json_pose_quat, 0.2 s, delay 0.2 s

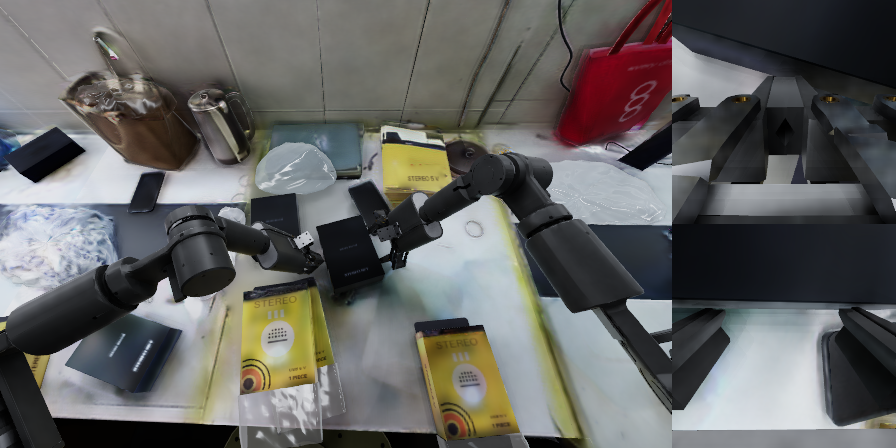R 565 -178 29, 9 36 -93, 93 31 21, 68. L 520 -27 38, 22 -39 -90, -83 -56 4, 0. Camera 288 -99 635, 49 4 -87, 4 -100 -3
{"right": {"position": [0.565, -0.178, 0.029], "rotation": [0.066, -0.559, -0.807, -0.177], "gripper": 0.068}, "left": {"position": [0.520, -0.027, 0.038], "rotation": [0.125, 0.863, -0.451, 0.191], "gripper": 0.000}}

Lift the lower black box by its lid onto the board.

{"right": {"position": [0.563, -0.177, 0.028], "rotation": [0.066, -0.560, -0.807, -0.177], "gripper": 0.070}, "left": {"position": [0.521, -0.031, 0.037], "rotation": [0.123, 0.860, -0.455, 0.194]}}
